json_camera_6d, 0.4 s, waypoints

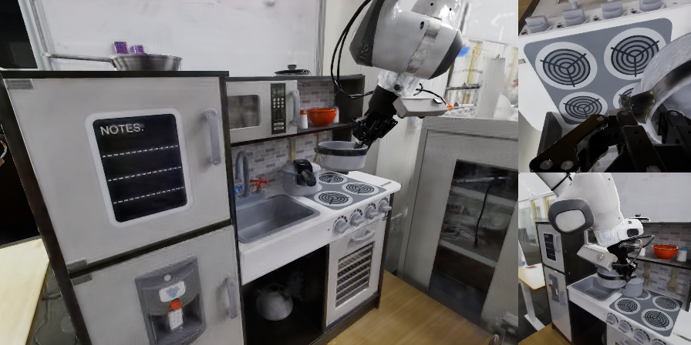R 286 -73 696, -17 74 65, -92 11 -37, 24. Camera 331, -4 -95 -31
{"arm": {"position": [0.286, -0.073, 0.696], "rotation": [0.340, 0.661, -0.669, -0.925, 0.106, -0.366], "gripper": 0.024}}

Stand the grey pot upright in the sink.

{"arm": {"position": [0.189, -0.044, 0.628], "rotation": [0.282, 0.679, -0.678, -0.948, 0.086, -0.308], "gripper": 0.000}}
